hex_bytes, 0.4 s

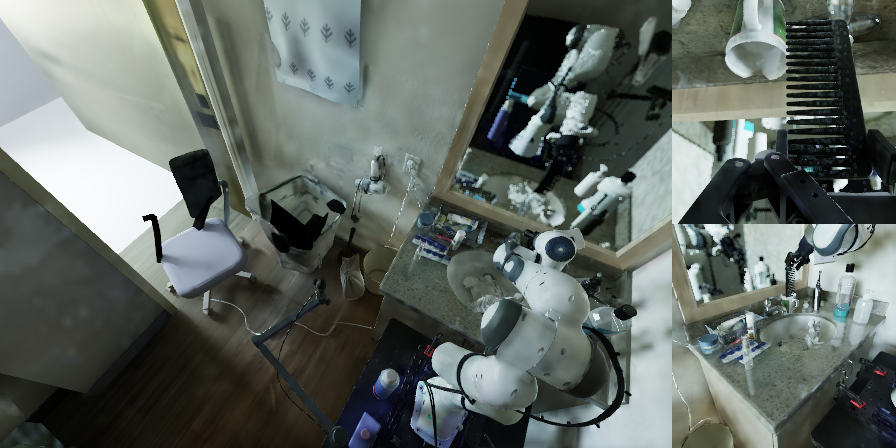R 763 966 640, 43 71 56, -79 0 61, 61. Camera 1229, 0 80 59, 100 0 0

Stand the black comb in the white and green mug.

6B76BC93E8637FF868C2A
